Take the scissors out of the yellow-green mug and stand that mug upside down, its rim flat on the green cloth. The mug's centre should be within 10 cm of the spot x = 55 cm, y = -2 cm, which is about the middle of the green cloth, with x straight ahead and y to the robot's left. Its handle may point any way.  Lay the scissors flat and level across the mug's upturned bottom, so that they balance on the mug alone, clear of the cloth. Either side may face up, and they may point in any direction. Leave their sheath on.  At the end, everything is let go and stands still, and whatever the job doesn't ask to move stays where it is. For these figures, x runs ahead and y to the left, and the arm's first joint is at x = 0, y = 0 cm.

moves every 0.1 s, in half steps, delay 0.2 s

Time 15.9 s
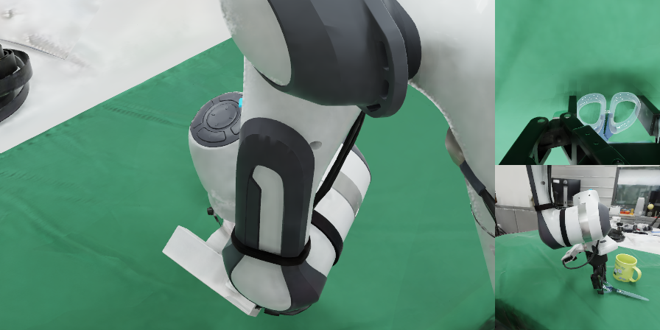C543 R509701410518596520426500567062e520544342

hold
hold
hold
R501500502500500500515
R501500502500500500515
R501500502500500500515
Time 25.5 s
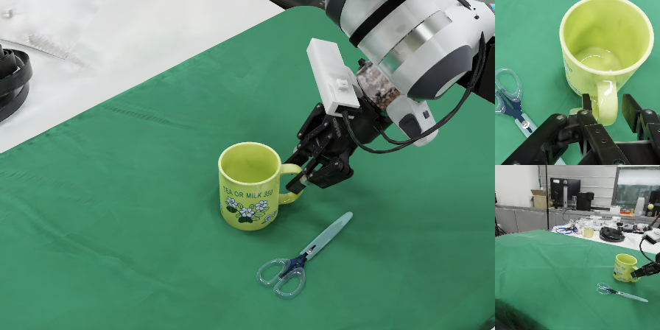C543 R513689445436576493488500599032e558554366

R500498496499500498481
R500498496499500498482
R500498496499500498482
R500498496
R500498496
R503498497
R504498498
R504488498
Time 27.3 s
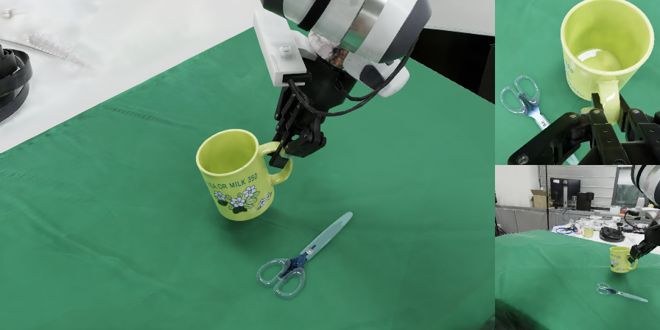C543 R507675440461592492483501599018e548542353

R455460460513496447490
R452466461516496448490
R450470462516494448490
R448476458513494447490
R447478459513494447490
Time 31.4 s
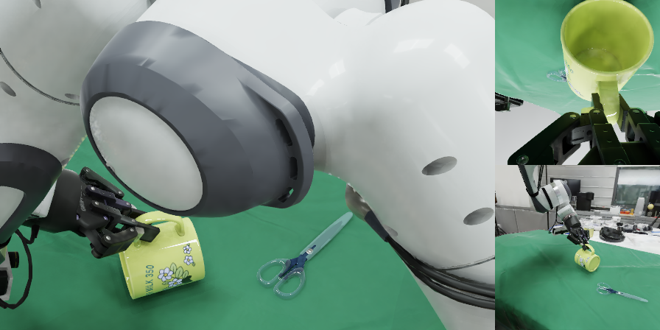C543 R469677411572565525467500594018e499560340

R503498497
R503498497500502500514
R503498497500502500514
R501498497501500502514
R499502498499500503506
R499506498
R500508496
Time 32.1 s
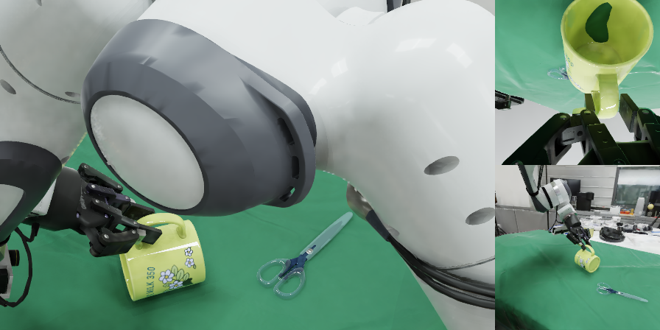C543 R470675411572565525467500595032e499560340

R500510496
R500510496
R499508498
R497508499
R496506500
R497506499499500507500
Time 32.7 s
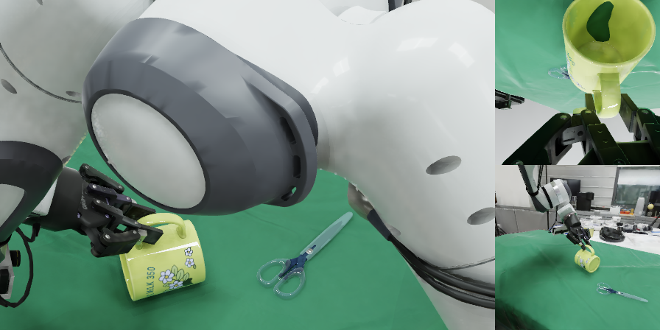C543 R470676411572565525467501595031e500560340

R498504501496500512500
R502500499493502525500
R506496500488502533500
R511490500485502543500
R514486497481502549500
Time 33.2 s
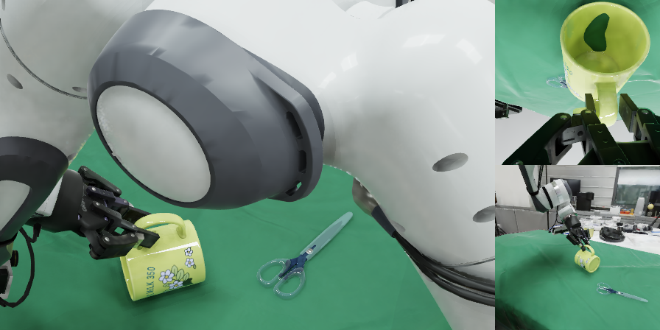C543 R468678412566572523467500594031e503557340

R517486493480502551500
R517486489481502553500
R516490487481500553500
R516492487481500553500
R514494488481500553500
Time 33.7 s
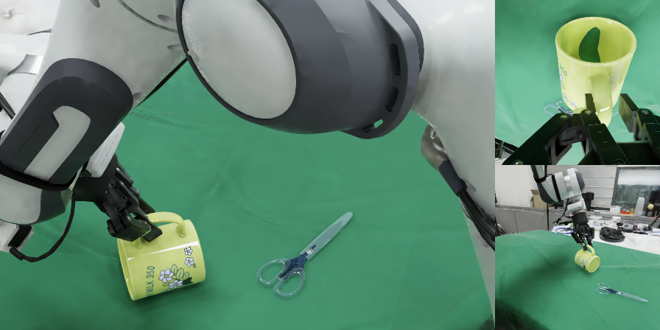C543 R469677413539591513468500595031e516547341

R513494488483500553500
R513494488483500553500
R511494489483500553500
R511494491482500551500
R510494494482500551500
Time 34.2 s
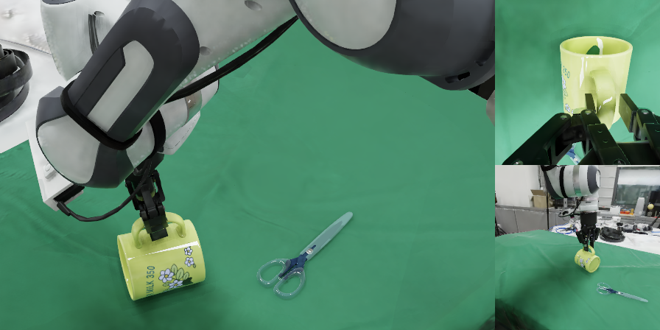C543 R470678413504600501468500595031e528540341

R507496495482500551500
R503498497484500552500
R501500497484500552500
R499500498484500552500
R497502499484500550500
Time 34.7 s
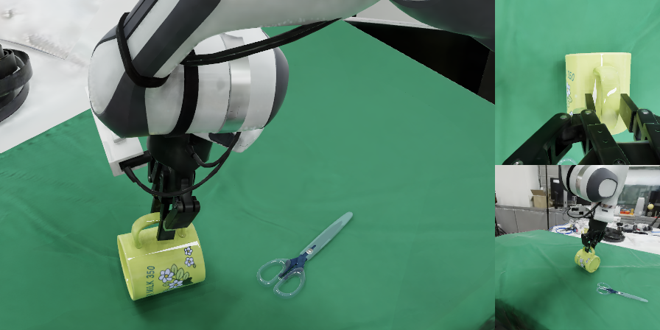C543 R472677412474596490468501595031e537538343

R494504500482500546500
R487506499484498539500
R483504501485498532500
R477502501489498522500
R471498503491498515500
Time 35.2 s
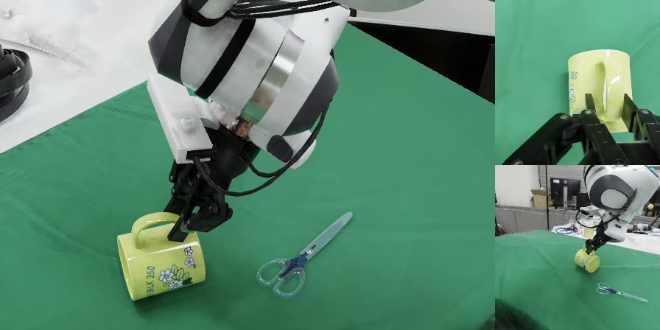C543 R475678412448584484469499595031e544539348

R470496506493498509500
R470494506493498509500
R474494506493500509500
R481498508494500507500
R490500506495500504500
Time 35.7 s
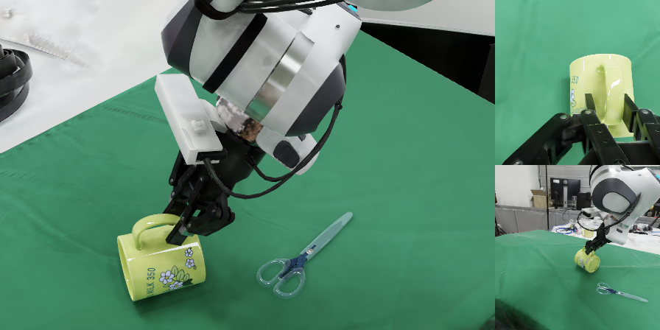C543 R473678411445581482468499595031e545540349

R495502504
hold
hold
hold
R503498497
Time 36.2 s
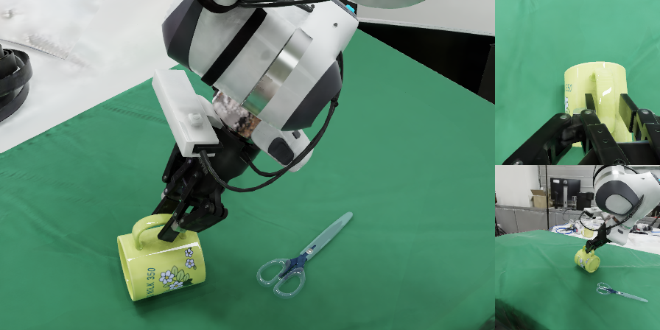C543 R471678412442579480468501595031e546542352

R504498498
R504498498
R504498498
R504498498
R504498498
R504498498
R504498498502500499469
R504498498502500499469
R504498498502500499472
R504498498502500499481
R504498498502500499482
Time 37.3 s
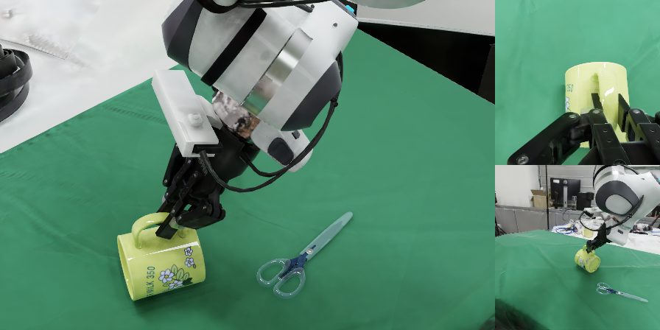C543 R471678412442579480468501595018e546542352

R504498498502500499482
R504498498
hold
hold
hold
R499490503
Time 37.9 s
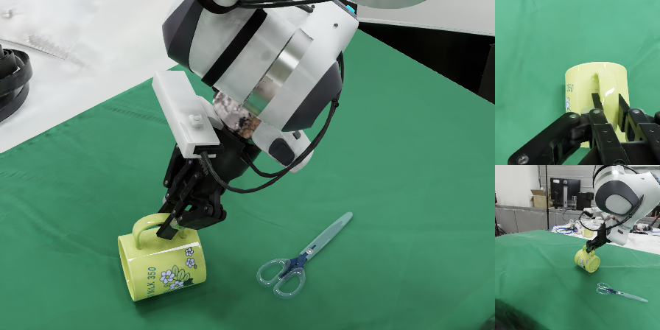C543 R472678412443579480467500595018e546541351

R499480503
R494468500503502490490
R490458497505502485490
R482454492508502471490
R476454488512502461490
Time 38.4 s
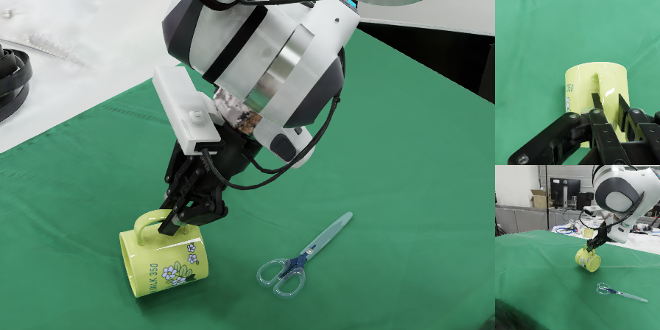C543 R472676412444581481467499594018e545540349

R471464488515504453490
R469472489518506449490
R473482492517506447490
R474490495519506447490
R475496502520508449490
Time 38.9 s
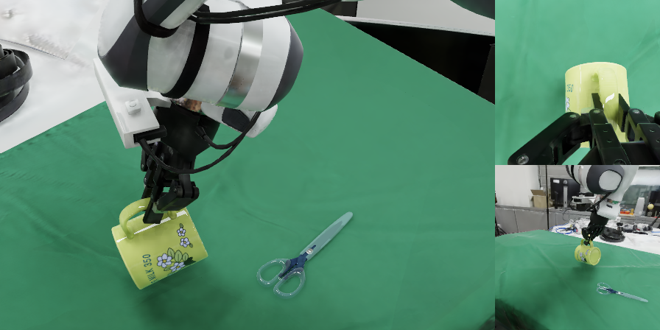C543 R468669410467594487465500594018e540536340

R472500505518508449490
R473504507516508448490
R471508510516506448490
R469518515517506447490
R467526516518506445490
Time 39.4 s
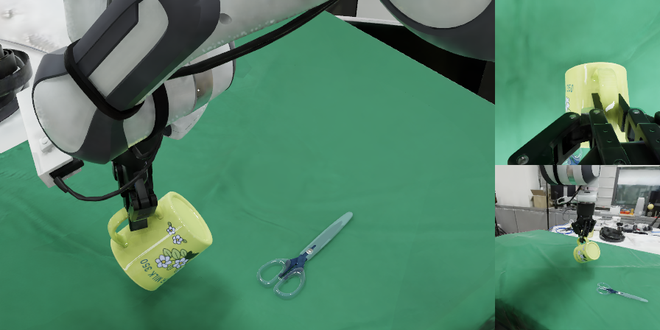C543 R465668406500600501465499594018e533536336

R468536517518506445490
R469540519518506443490
R470544521520506442490
R470546523520504442490
R470550523521504441490
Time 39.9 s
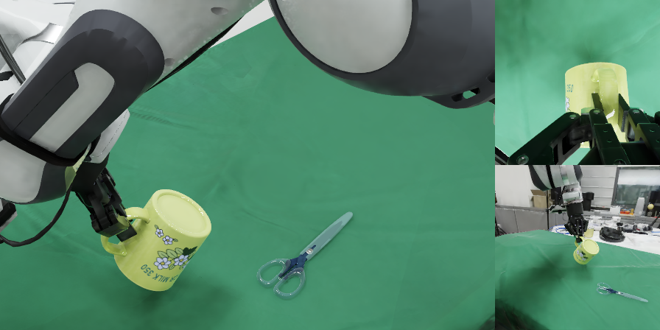C543 R462670404532594511466500594018e521542338

R472554522521504441490
R475556523522502443490
R477558522523502445490
R479556522520502453490
R481552521517502463490
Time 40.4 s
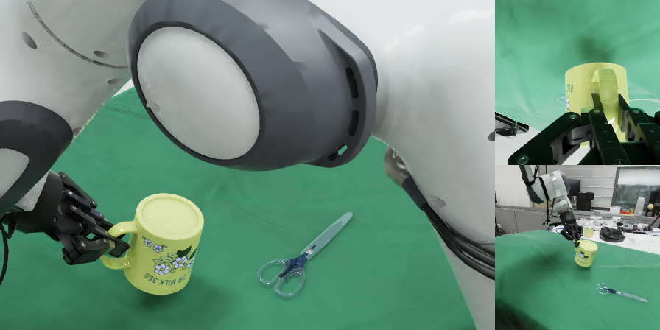C543 R460677404563575521466502594018e503557341

R484542519514502471490
R489534520511502478490
R492526518509502485490
R493524516508502488490e465552488
R495518513506500489490e468544485
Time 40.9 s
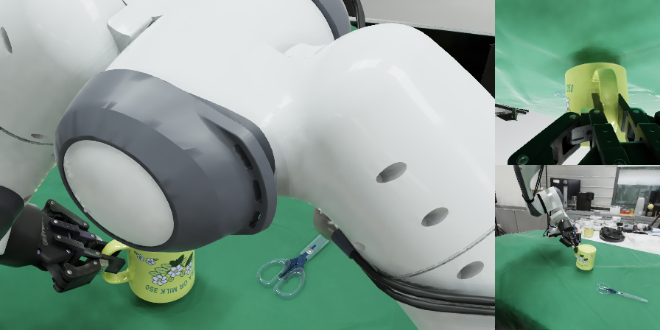C543 R458684405573564524467502594018e493570341

R494518507504500490490
R491522499503500492490
R493520499501500493490
R496518500501502493490
R496516502500502494490
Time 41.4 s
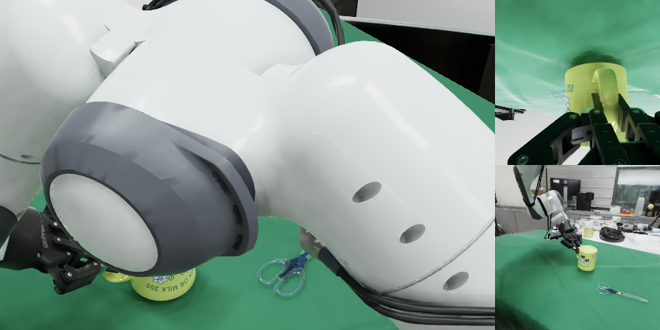C543 R458686407574562526467500594018e491573341

R496514502500502494490
R496514500500502494490
R496514500500502494490
R496512500500500494490
R497508499
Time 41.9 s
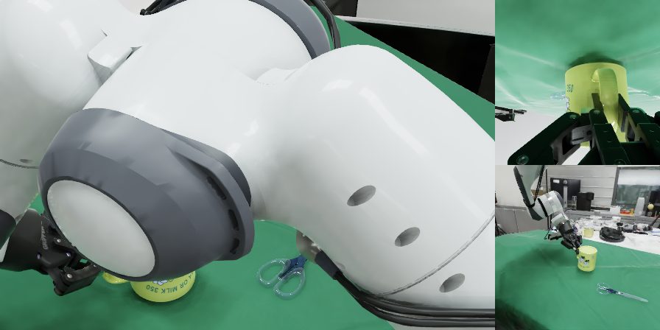C543 R458687407574562526468500595018e490574340

hold
hold
R501494502
R501494502
R503496501
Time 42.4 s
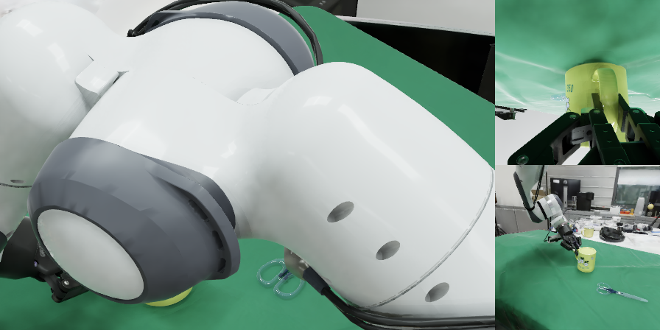C543 R457689407576560526467500595018e488577340

R504498498
R503498497
R503498497
R503498497
R503498497
R503498497500500500524
R503498497500500500524
R503498497500500500524
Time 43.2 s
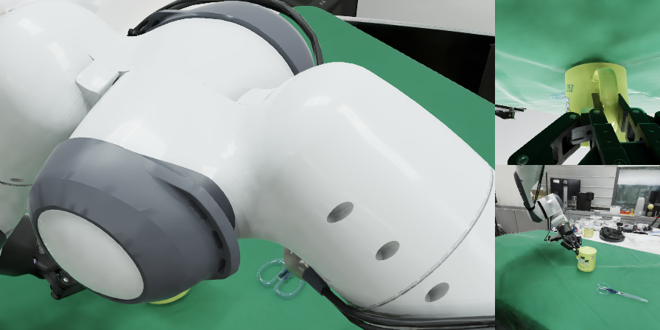C543 R457688407576560526467500595018e489577340

R499502498501500502516
R499506498501500502507
R501508497
R501508497
R499508498
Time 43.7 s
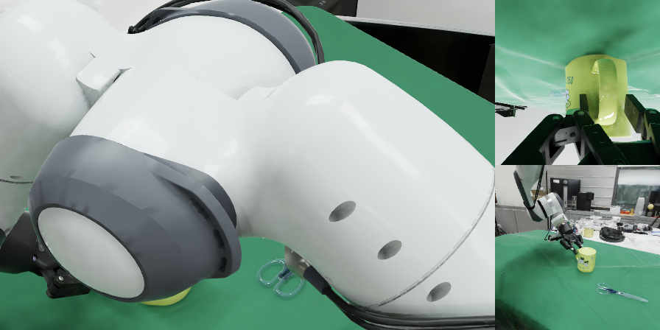C543 R458687407576559526468501595042e489577340

R497506499
R496506500
R496504502
R496504502
R493490499499498507500
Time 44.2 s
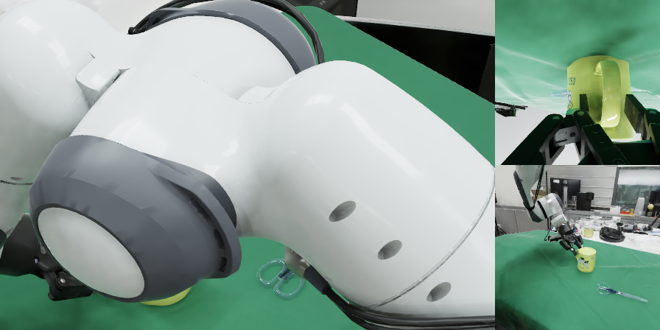C543 R458688407577559526468501595042e489577340

R490476497496496510500
R494446496488490518500
R502422495482486525500
R533408495476480531512
R563404496472476537512
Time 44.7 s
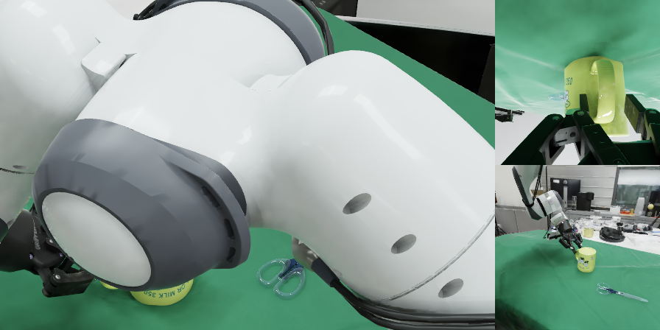C543 R455684407571565527464500593042e494569339

R593426494469476536520
R611448491471478534511
R609468488475480530510
R606484485476480527512
R602492484476480527510
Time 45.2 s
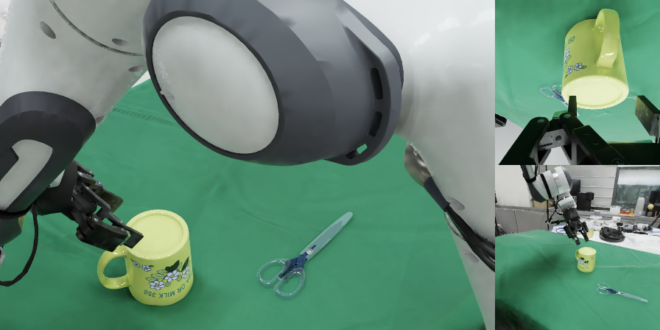C543 R467671409551583524453504588065e512548337

R599496488479480528507
R599500494477480529510
R599504498478478531510
R591504501479480528510
R588516503481480527500
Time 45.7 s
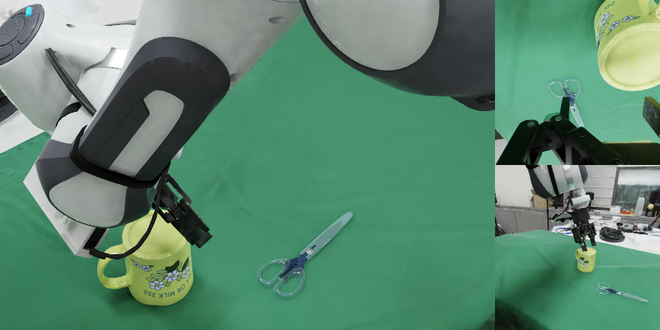C543 R483672408535592518443506582078e528537334

R582528505482478529500
R574536506483480527500
R564538508484482524500
R549536510487484521500
R537530511490486517500
